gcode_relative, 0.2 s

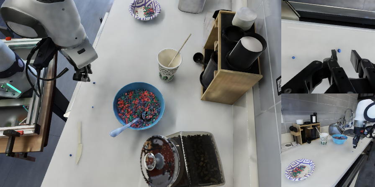R 334 -85 59, -2 2 -100, 18 98 1, 31. Camera 512 -469 651, 2 45 -90, 100 -7 -1

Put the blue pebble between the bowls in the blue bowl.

G91 G1 X0.1 Y-0.1 Z-13.5 A0.0 B0.2 C0.1 S29.9
